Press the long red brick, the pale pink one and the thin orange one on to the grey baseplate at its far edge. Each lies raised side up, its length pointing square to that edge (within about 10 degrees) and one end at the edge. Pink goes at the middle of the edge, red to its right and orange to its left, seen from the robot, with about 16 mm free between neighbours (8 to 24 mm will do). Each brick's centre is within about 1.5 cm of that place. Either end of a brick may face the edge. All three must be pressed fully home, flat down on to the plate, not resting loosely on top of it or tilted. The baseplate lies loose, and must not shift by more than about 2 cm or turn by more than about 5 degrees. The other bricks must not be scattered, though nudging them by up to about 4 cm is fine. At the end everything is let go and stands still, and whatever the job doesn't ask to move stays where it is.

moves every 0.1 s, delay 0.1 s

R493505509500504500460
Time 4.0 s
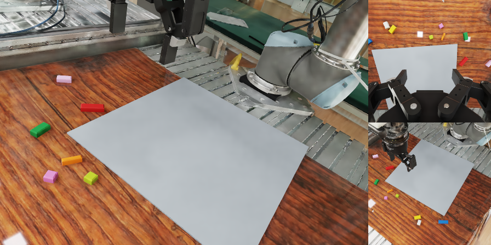C537 R490534332497600500577503436087

R486510518500507500460
R475517534500512500460
R469520542499513500461
R462525551499515499476
R460527553499516499485
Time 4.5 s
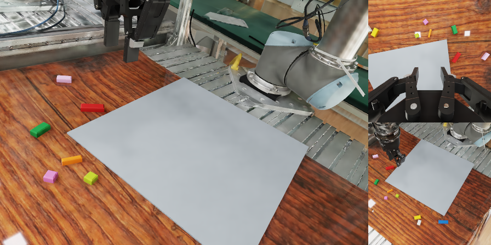C537 R481541344498600501567502426041

R459528555500517499500
R459529555500518499500
R458529555500518499500
R458530555500517500500
R459530555500516500500
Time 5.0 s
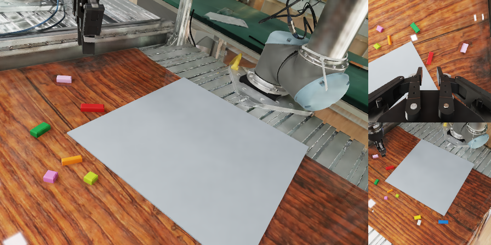C537 R462554368499600501544501410031

R459530555499515499500
R464532548499513499500
R469535540499511499500
R482532523500506500500
R491528513
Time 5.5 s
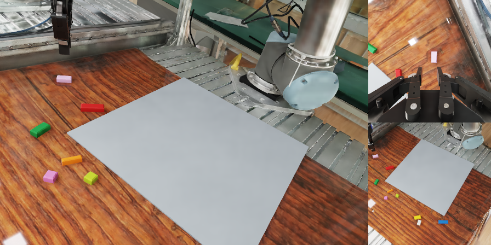C537 R445569389500600500525500403031

R498516503
R499507502
hold
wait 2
R499507500
R499514499
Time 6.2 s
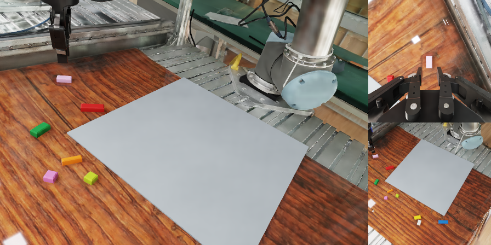C537 R444574391500600500524500403031

R499524499
R500528499
R500526499
R500521499
R500511499
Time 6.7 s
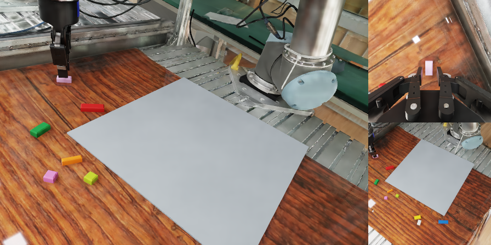C537 R443584391500600500524500403031

R500505499
R500500499
hold
R500501499
R501502499
R501503499
R501503500
R500502500
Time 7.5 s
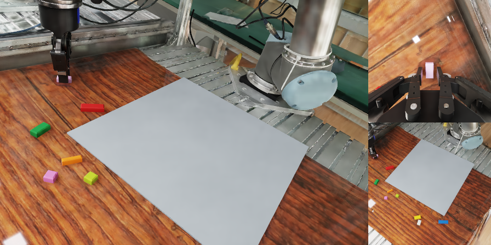C537 R443587390500600500524500403031

R500503500
R500503500
R500503500
R500503500
R500503500
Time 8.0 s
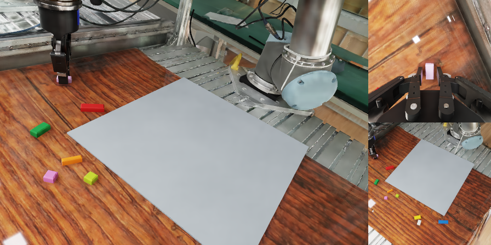C537 R443588390500600500524500403031

R500504500
R500503500
R500503500
R501503500
R501503500
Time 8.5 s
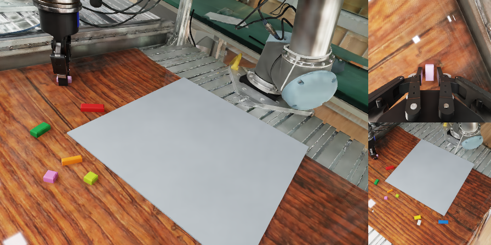C537 R443589390500600500524500403031

R500500500
hold
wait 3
R500497500
R500495501
R501495501
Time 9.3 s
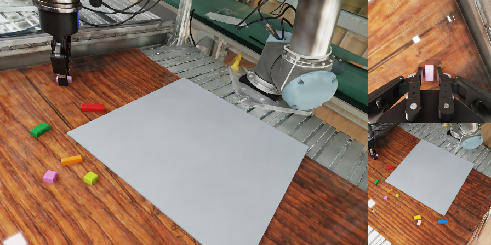C537 R443588390501600500524500403031

R500496501
R500498500500500501468
R500499500500500501468
R500499500500500501469
R500499500500500500485
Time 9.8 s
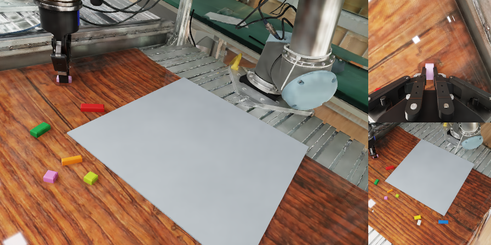C537 R443588391500600500524500403015

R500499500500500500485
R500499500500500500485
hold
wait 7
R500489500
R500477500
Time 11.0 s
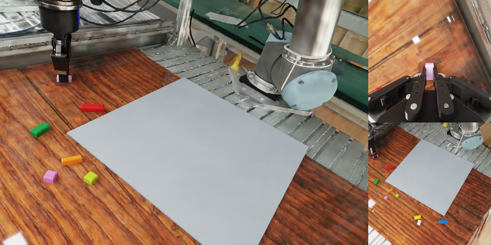C537 R443587391500600500524500403015

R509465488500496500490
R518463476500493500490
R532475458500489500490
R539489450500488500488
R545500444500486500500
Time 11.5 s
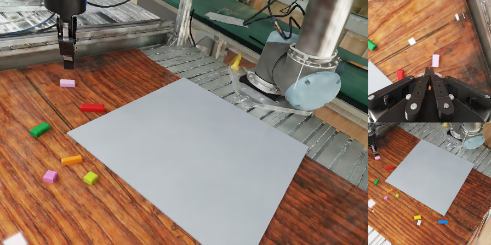C537 R451575381500600500533500406002

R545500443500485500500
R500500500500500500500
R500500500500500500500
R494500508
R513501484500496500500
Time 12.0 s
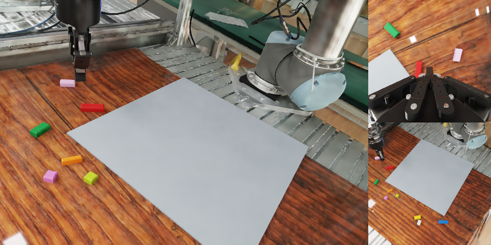C537 R460574370500600500541500409000

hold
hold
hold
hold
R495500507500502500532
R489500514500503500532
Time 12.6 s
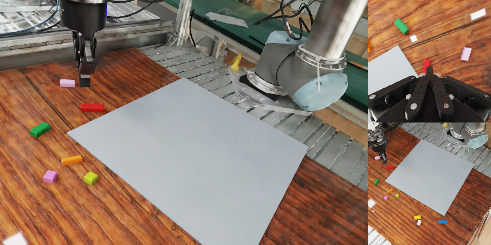C537 R462574369500600500543500410000

R480500525500506500532
R475500531500507499519
R473500534500508499506
R473500533500507499500
R479501526500506500500
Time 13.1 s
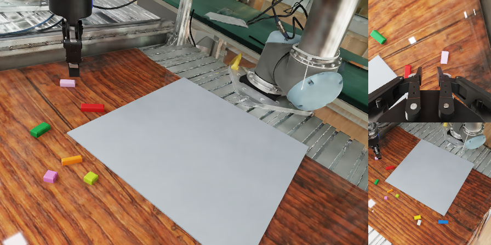C537 R452574380500600500534500406032

R483501520500505500500
R492502510500503500500
R495501504
hold
hold
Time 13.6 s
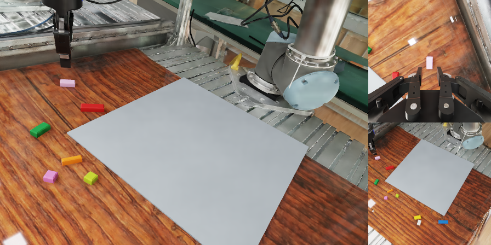C537 R446574387500600500529500404032

R500509500
R501517500
R501526500
R501530500
R501527500
R501521500
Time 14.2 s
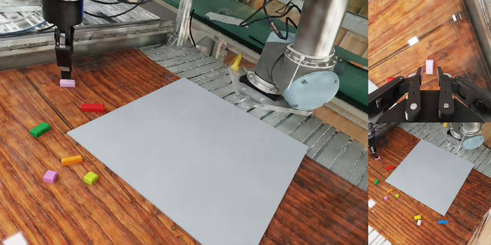C537 R446583387500600500529500404032

R500513500
R500509500
R500504500
R501502500
R500501500500500499468
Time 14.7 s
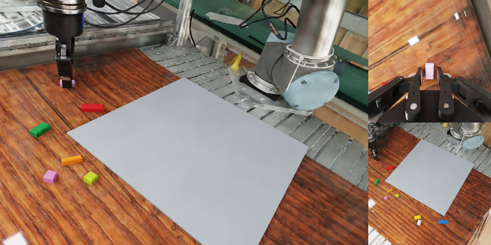C537 R446587387500600500529500404032

R500501500500500499468
R500501500500500500469
R500500500500500500484
R500500500500500500485
R501500500500500500485
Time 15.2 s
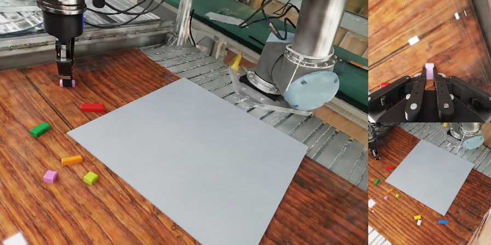C537 R446588387500600500529500404015

R500500500500500500485
hold
hold
hold
hold
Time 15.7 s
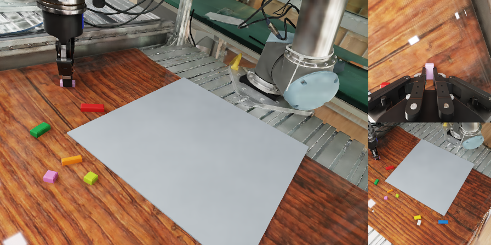C537 R447588387500600500529500404015

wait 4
R500487499
R501474499
R512463485500496500490
R523463471500493501490
R537476452500488501490
R543489444500487501490
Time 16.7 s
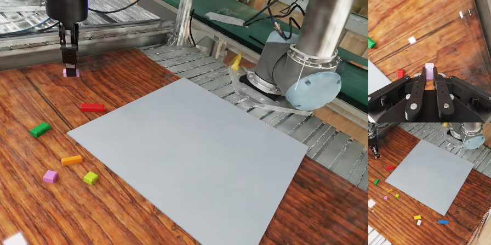C537 R452576380501600500534500406015

R549499439500484500490
R548499439500483500490
R548499440500482500490
R548499439500482500490
R548499439500482500490
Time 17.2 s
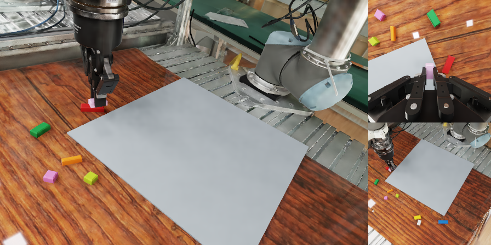C537 R474575354501600500556500417015

R548499439500482501490
R549500440500483501490
R548500440500485500490
R538514452500487500490
R528526464500489500490
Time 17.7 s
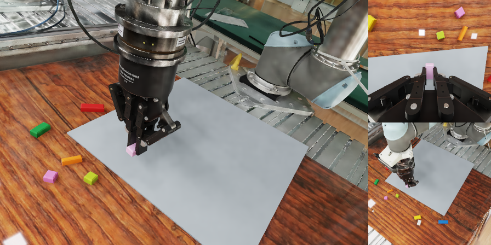C537 R496575327500600500576500435015

R514531483500493500490
R507525492
R501516499
R501510500
R501505500
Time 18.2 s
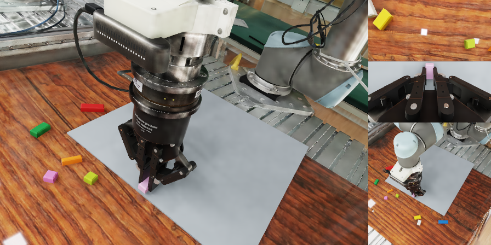C537 R501585321500600501581500441015

R501505500
R501504500
R501503500
R502502500
R502502501
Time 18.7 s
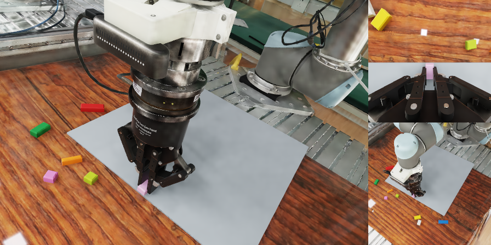C537 R501587321500600500581500441015

R502502501
R502502501
R502502500
R502501500
hold
hold
hold
R501501500
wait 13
R501502500
R501502500
R501502500
R501502500
R501502500
R501503500
R501502500
R501502500
R501502501
R501502501
R501502501
R501502501
R501502501
R501502501
R501500501
R501497501
R501497501
R500497500
R499497499
R499497499
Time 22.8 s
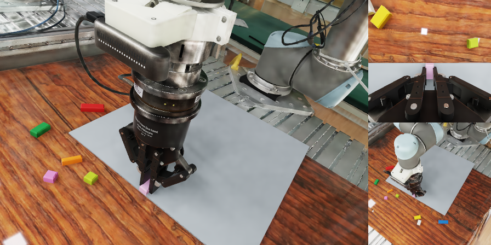C537 R502587321501600501581500441015

hold
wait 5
R500502500
R500504500
R500504500
R501505501
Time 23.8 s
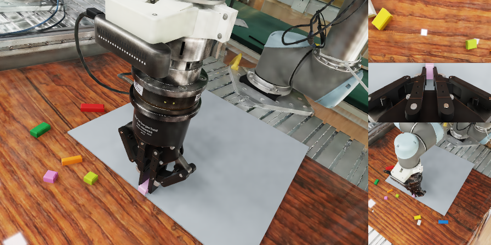C537 R501586321500600500581500441015

R501504501
R501504501
R501503500
R501503500
R501503501
R501503501
R501503501
R501503501
R501503501
R501503501
R501501501
R501499501
R501499501500500500514
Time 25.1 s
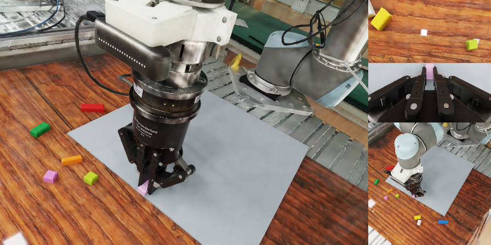C537 R502587321500600500581500441015

R501499500500500500505
R500500500500500500505
hold
hold
hold
